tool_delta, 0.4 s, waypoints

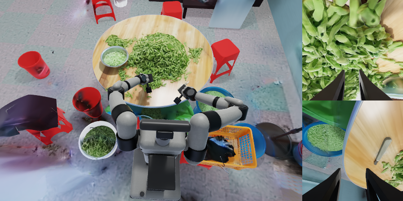R 271 1103 640, 25 91 33, -69 -8 72, 34. L -39 1132 794, -2 85 53, -97 11 -21, 19. Camera 1219, 0 88 47, 100 0 0

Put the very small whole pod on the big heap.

R500500500500500500502 L513559486502508515508
